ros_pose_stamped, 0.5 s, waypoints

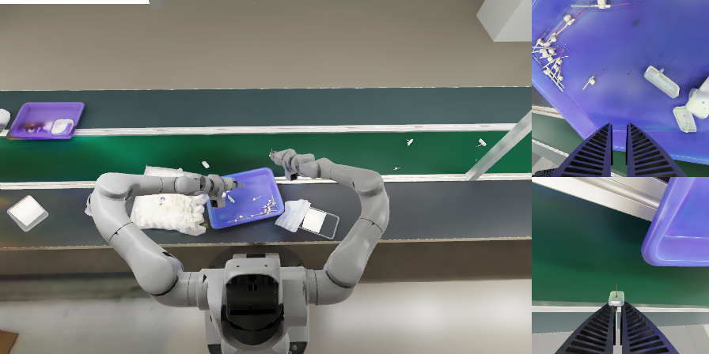R 738 -87 74, 67 36 -65, -39 91 12, 7. L 569 66 58, 44 -51 -74, 29 86 -42, 19. Camera -183 -16 1326, 53 -2 -85, -2 -100 1
right_pose: {position: {x: 0.7383, y: -0.0866, z: 0.0745}, orientation: {x: -0.157, y: 0.895, z: 0.134, w: 0.395}}
right_gripper: {position: 0.0073}
left_pose: {position: {x: 0.5688, y: 0.0663, z: 0.0580}, orientation: {x: 0.085, y: 0.930, z: -0.248, w: 0.258}}
left_gripper: {position: 0.0187}

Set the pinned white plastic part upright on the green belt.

right_pose: {position: {x: 0.7516, y: -0.1015, z: 0.0318}, orientation: {x: -0.216, y: 0.871, z: 0.108, w: 0.428}}
right_gripper: {position: 0.0000}
left_pose: {position: {x: 0.5569, y: 0.0752, z: 0.0587}, orientation: {x: 0.378, y: 0.889, z: -0.176, w: 0.189}}
left_gripper: {position: 0.0197}
